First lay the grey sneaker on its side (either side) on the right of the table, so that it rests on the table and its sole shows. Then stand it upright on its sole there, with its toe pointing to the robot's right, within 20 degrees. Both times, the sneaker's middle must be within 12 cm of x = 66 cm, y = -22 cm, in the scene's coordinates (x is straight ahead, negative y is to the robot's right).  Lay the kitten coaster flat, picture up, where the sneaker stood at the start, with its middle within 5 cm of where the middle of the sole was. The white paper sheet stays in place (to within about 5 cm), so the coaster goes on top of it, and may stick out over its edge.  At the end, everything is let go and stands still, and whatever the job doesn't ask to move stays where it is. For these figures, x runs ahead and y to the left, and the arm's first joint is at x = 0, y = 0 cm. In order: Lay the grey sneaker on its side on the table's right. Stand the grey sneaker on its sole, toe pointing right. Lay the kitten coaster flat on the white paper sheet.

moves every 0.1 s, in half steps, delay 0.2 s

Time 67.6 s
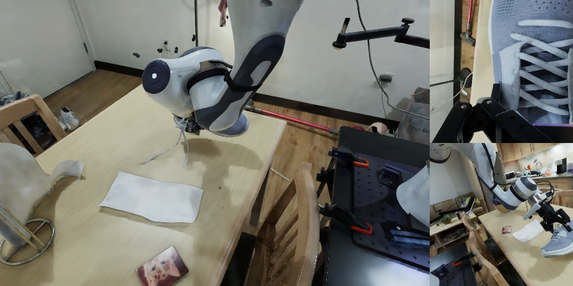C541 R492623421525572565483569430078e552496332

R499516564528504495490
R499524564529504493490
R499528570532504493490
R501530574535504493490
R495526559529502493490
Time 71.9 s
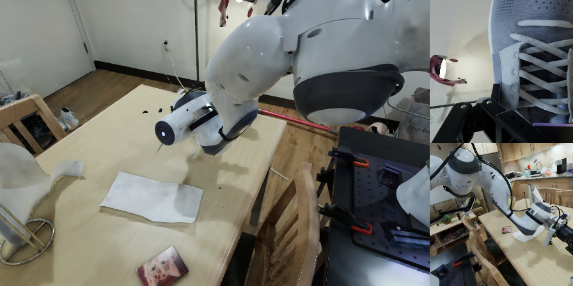C541 R501636450538538584485593465078e542531335

R501502496500500500511
R501500498502500501506
R503494505
R505490509
R505490509
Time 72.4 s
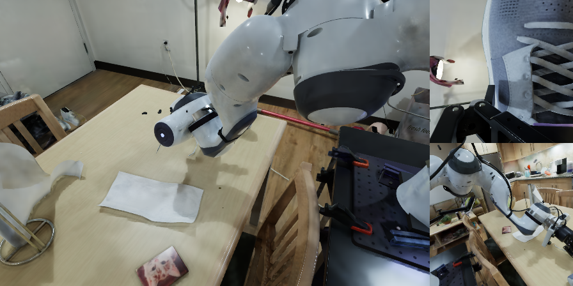C541 R500637448538539584485592464088e542531334

R505490509
R504492508
R502494507
R500496503
R493504489
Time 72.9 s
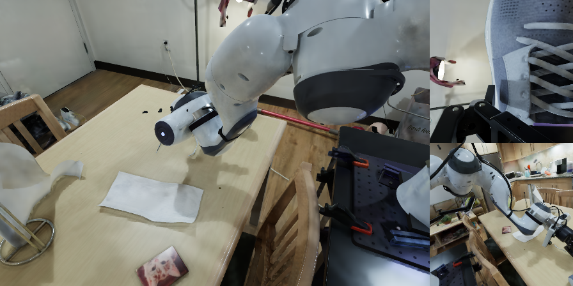C541 R501636449539538584485592465088e542531334

R488512477
R479516462
R476520451
R473518441
R470514439
